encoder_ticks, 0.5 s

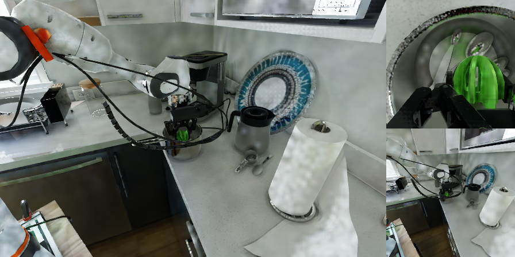R joints 12 18 -17 -107 6 125 -70, 622 -43 69, -1 -1 -100, -89 46 0, 55. Camera 145 -545 549, 63 57 -53, 66 -75 -2
2180,2256,1859,829,2112,3470,1247,55

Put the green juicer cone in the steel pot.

2174,2290,1867,828,2136,3510,1236,15
